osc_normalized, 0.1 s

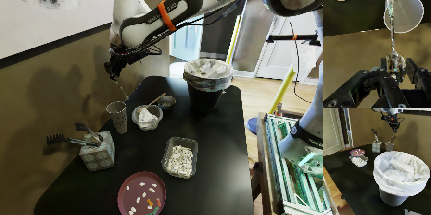R 818 29 332, 41 -1 -91, 10 100 3, 35. Camera 352 564 655, 32 -72 -61, -93 -38 -3

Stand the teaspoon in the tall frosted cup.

[0.035, 0.043, -0.005, -0.001, -0.023, 0.014, 1.00]
